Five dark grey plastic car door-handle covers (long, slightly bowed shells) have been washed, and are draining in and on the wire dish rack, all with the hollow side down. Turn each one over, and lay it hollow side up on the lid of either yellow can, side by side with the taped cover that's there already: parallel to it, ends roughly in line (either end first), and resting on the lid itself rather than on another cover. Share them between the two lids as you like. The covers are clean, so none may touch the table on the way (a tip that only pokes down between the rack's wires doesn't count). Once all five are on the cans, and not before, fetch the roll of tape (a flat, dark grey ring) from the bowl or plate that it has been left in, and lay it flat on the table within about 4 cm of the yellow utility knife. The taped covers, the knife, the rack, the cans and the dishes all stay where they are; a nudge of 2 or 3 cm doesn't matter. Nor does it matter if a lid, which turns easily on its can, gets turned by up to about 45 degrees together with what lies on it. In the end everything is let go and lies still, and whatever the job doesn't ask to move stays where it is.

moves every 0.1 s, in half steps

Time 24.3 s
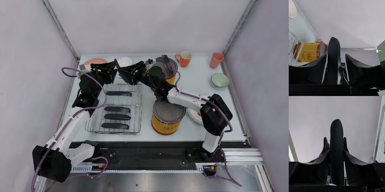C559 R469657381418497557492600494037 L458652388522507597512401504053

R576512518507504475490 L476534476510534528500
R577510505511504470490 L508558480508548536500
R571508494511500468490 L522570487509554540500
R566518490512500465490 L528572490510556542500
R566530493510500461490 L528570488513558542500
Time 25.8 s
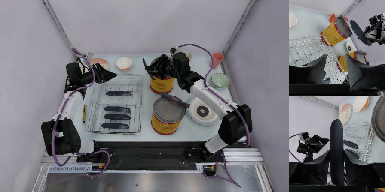C559 R505665389432533565551585511037 L456672388576519562557434451053

R570500499515504462490 L506562474509554538500
R573500503515504462490 L507566471508554536500
R576502503515506462490 L507566468507552534500
R576502503515506462490 L506566464506552533500
R576502503515506462490 L508566460503552532500
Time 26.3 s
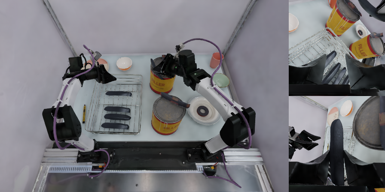C559 R515666390439541568567573515037 L455679390582533547557454432053

R574500504517506461490 L510560459503554532500
R574498504517506461490 L512560458502554530500
R577498505517508461490 L515562455503554532500
R577498505517508461490 L513562456501552533500
R578498506517508461490 L512560458501550533500
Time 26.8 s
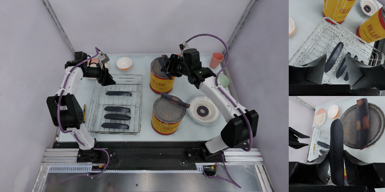C559 R527669393451549573582554519037 L454688389582550527543476413053

R578496506517508461490 L508558460501548533500
R578496506517508461490 L507558461501548536500
R577496509516508464490 L505556462501548536500
R577498512517508466490 L504556463501546536500
R575500513516508467490 L504556463500546534500
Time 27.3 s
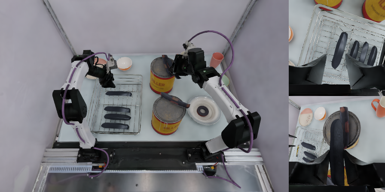C559 R539670396464551578592534520037 L453696389573567512522494403053

R571504511514506468490 L501552463499542533500
R558506506512506475490 L503542466496534525500
R546508507507504483490 L503536466492528520500
R539512507505504487490 L504530468490522514500
R533512509504504492490 L505526469488518511500
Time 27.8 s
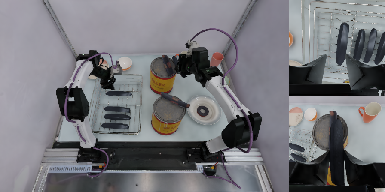C559 R547670398471551581595522521037 L452701389562578506506503400053

R530514511503504493490 L507526468487516509500
R525516512 L510524469486514508500
R521520512 L511524468486514508500
R518522515 L511522468486512505500
R515524514 L510522466486510505500
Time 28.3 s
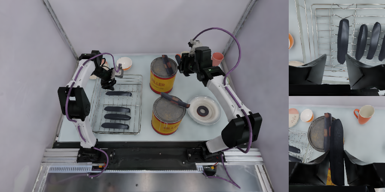C559 R550670400473551582596519520037 L452703389558582504499506400053

R510524510 L510518466484508502500
R506524505 L512518465483506500500
R502522503 L514516464482504498500
R502520503 L514516464482504498500
R502520503 L513516466482504498500
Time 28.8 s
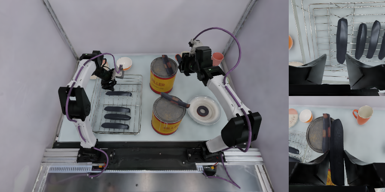C559 R551670401474551582596518519037 L452703388556583502496505400053

R502522503 L509514474484502499500
R503520500 L505512482489500498500
R501512502 L502506489493500497500
L501500494
L503500498
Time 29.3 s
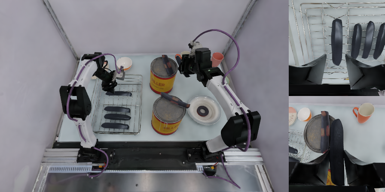C559 R552673401474552581596519519037 L453705385556583496495499400053

hold
hold
hold
hold
hold
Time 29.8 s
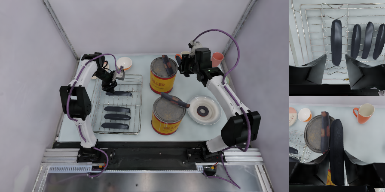C559 R552673401474551582596519519037 L453705384556583496495498400053

hold
hold
hold
R492504523 L503510500
R483508546 L504520499
R476512566 L506528498
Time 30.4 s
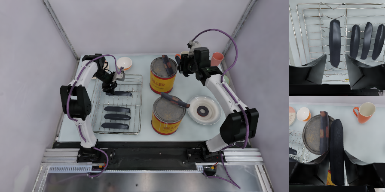C559 R551675403474553581596519519037 L453707383557582494495496400053

R475504572 L507524503
R484490553507500500490 L507512507507500500500
R482484544508500501490 L507510510507500500500
R482482537508500501490 L507510510507500500500
R483484534508500501490 L507508507507500500500
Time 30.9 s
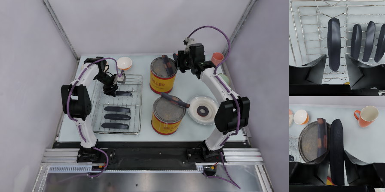C559 R549679414474554580596519519037 L453712383556582494495496400053

R482494530506500501490 L507510507507500500500
R483496521 L507510507507500500500
R482494520506500501490 L506508508507500500500
R483488517507500500490 L504502509507500500500
R482488513508500501490 L504502509
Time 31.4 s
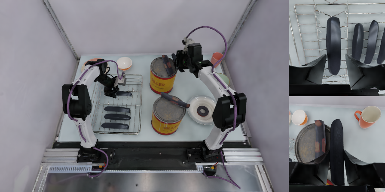C559 R548682417474555580596519519037 L454716382557582494495496400053

R484490509508500501490 L505504507
R485496506507500500490 L503508505
R488502504 L505506507
R488506501 L504500509
R489510498 L502498510
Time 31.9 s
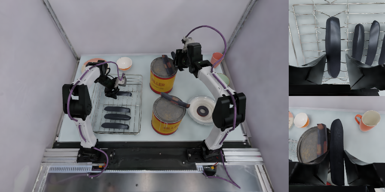C559 R547681418473551581596519520037 L454718382557582494494496400053

R490510497 L501496509
R492512496 L501496509
R492512496 L500496510
R492510496 L499496508
R496506498 L499496508
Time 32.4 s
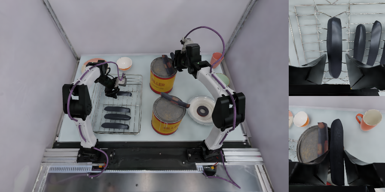C559 R546682418473552581596518520037 L454718383558582495494498400053

L500496503
L497496500
L498496497
L496496498
L496496498
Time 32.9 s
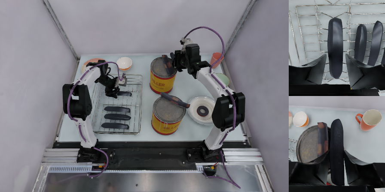C559 R546682418474552581596517520037 L455718383557582496494499400053

L496496498
L497496500
L497496500
L497496500
L499496498
hold
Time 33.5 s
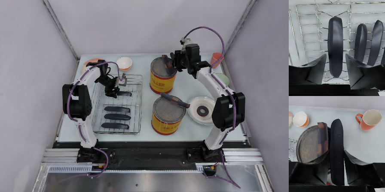C559 R546682418474552581596517520037 L454718384557582496495499400053

hold
hold
hold
hold
R500500500501500502514 L500502500497500500470
R500500500501500502505 L500502500497500500470
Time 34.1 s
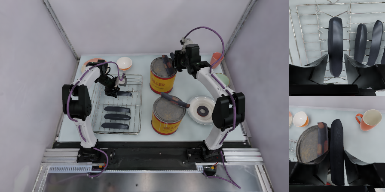C559 R546682418474552581596518520042 L454717384557582497495500400042

L501500502499500498478
R500496500500500500495 L501502502499500498487
R500496500 L501500502499500498487
L501500502499500498487
R500496500
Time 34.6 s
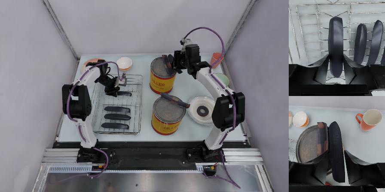C559 R546683418474552581596518520042 L454717383556582496495499400037

hold
hold
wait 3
R500496500
hold
hold
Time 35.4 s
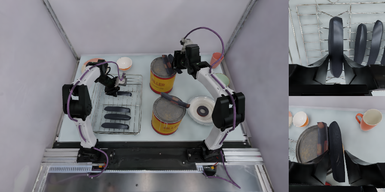C559 R546683418474552581596518520042 L454717384556582496495499400037

hold
hold
hold
hold
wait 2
R500478500 L502462499504500499490
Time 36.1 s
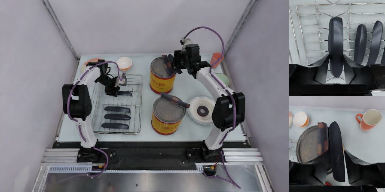C559 R546682418474552581596518520042 L454717384557582496495499400037

R500456497 L502422496509502499490
R500436486500500503500 L507402493521504495490
R501432470498498504500 L511394485530508491490
R493444451490494507500 L515404472541512488490
R486444439486492512500 L520418469546514485490
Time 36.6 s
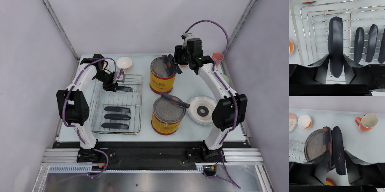C559 R545673417473553581596519520042 L456702383560580506493513401037

R468434430485488520500 L523442467548516486490
R453428423483484529500 L528450480555516484490
R436436423479478537500 L529450489559518483490
R420450424475474542500 L531446495562518481490
R410464424472472544500 L534442496565520481490
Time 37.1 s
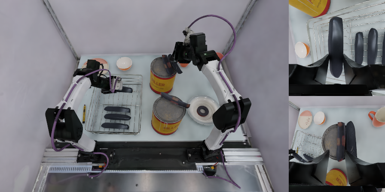C559 R538663408458555573590537524042 L459694377568570521489539409037

R407472426471470545500 L534442496565520481490
R403480429469470546500 L534440496567518480490
R404482433467470547500 L535438497567518480490
R404486436467470547500 L534438496567518480490
R405488437467470547500 L534434496568518482490
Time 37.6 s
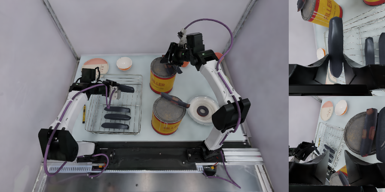C559 R523660398435551556573562527042 L463685374578552535488567427037

R404492440467468547500 L535434495568518482490
R404496443470468548500 L534434493568518482490
R405502445467468547500 L533432491568518482490
R406502446467468547500 L532432490568518482490
R406496446470468548500 L532430487568516482490
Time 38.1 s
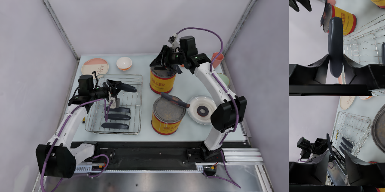C559 R508659390416540537550583523042 L468677371586531542490588454037

R408494445470470548500 L531428485568516482490
R411492443472470547500 L528428485567514480490
R417492444475472544500 L524430486562512481490
R435490453482476537500 L521440488552510483490
R447492456486480529500 L516444489544508486490
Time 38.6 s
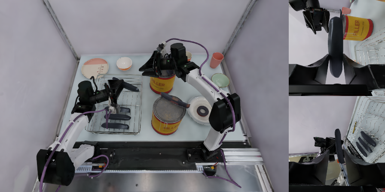C559 R493659381405523521526596514042 L472669369591510539497599483037

R460494460490484524500 L512450489538504488490
R466500463492486520500 L510462490532502490490
R472506464492486516500 L508472490526500492490
R477504467495488513500 L504478492521500492490
R479502471496490512500 L503482493518498495490
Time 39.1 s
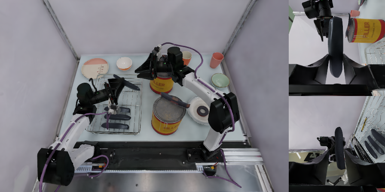C559 R488658377402514515516598510042 L474663367593500536501600498037

R481508469495490511500 L502486496515498494490
R481510469494490509500 L502490496514498495490
R481510469496490508500 L502492496513498494490
R486510473497492507500 L503496498511496495490
R491512480498494504500 L502500499507496495490
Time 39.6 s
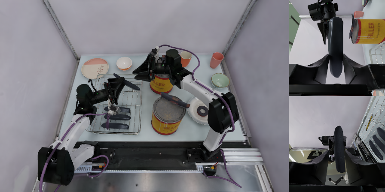C559 R485657375401510512511599508042 L475661366594497534502600504037

R495514482498494501500 L500500500505494497490
R497512485 L497502502502494496490
R497514485 L497504502502494496490
R497514485 L497504502502494496490
R497512485 L498504504503492498490
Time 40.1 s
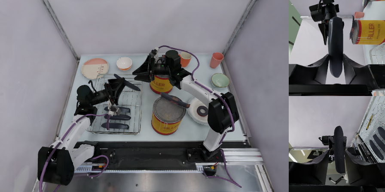C559 R485658374401510511511599508042 L475661366594496534503600505037

R496508488 L498498504503494498490
R498502494 L496496505503494498490
L495494506
L495498503
L497498502
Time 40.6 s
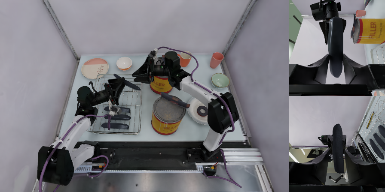C559 R484659372401510509510599508042 L475661366593494536504600506037

hold
hold
hold
R496500498498500504540
R490500492497500507540
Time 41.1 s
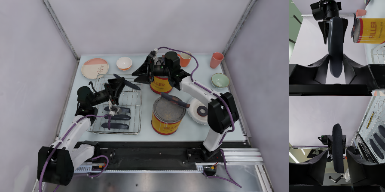C559 R484659372401509509510599508066 L475661366593494536504600506037

R484500487496502508536
R477498482496502508508
R475496478497502507505
R476492480499504508500
R484490487500506507500
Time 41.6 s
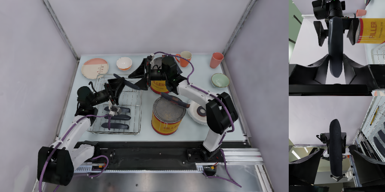C559 R480662367400507506507600504087 L475660366593494536504600507037

R486488490502508506500
R490486492503508505500
R490484492503508505500
R491484491503506505500
R492482489505506504500
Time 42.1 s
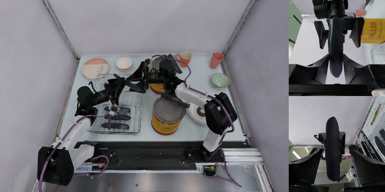C559 R477664365400506506507600503087 L475661366593494536504600506037

R494480492505506504500
R497478495505506504500
R502476499505506504500
R504474502505506504500
R504476502505506504500
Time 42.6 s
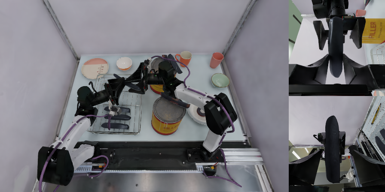C559 R476664364400506507506600504087 L475661366593494536504600506037

R503478500505506504500
R501484502
R500494503
hold
R498506501
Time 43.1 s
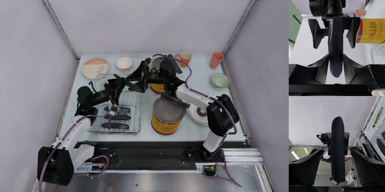C559 R477661364401504510505600506087 L475661366593494536504600506037

R497506500
R499506498
R499506498
R500506500
R498504501
hold
R498502501499500498460
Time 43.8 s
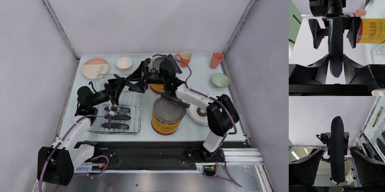C559 R477661364401504509505600506082 L475661366593494536504600506037

R498502501499500498460
R498502501499500498460
R498502501499500498475
R498502501499500498479
R501500502500500500487
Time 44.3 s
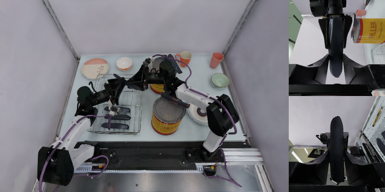C559 R477661364401505509505600505038 L475661366593494536504600506037

R501500502500500500487
R500500500500500500487
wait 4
L500502500498500501514
L500502500498500501512
L500502500500500500511
hold
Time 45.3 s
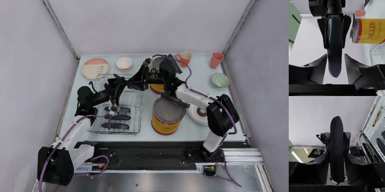C559 R477661364401505509505600505038 L475661366593495536504600505049

L500496500
L500496500
R516502523504502492490 L485506482497496502500
R534502545510506483490 L467518464490494507500
R546504555518512473490 L464536462479490512500
R554506560526516464490 L464560469467486516500
